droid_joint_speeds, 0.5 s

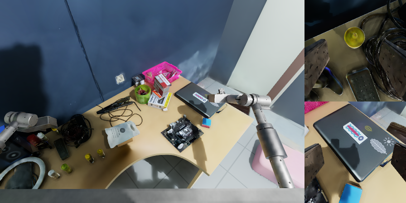R joints 113 -102 -67 -79 9 52 -6, 727 -397 216, 73 0 -68, 0 -100 0, 78. L joints 78 93 -100 -76 -10 61 -21, 580 628 106, 42 12 -90, 28 -96 1, 58. Torso joints 397. Base. Camera 83 -1 862, 69 0 -73, 0 -100 0

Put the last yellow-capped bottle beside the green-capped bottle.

[0.00, 0.00, 0.00, 0.00, 0.00, 0.00, 0.00, 0.00, -0.09, 0.00, 0.01, 0.22, 0.01, -0.11, 0.02, 0.25, 0.000, 0.000, 0.000, 0.000]
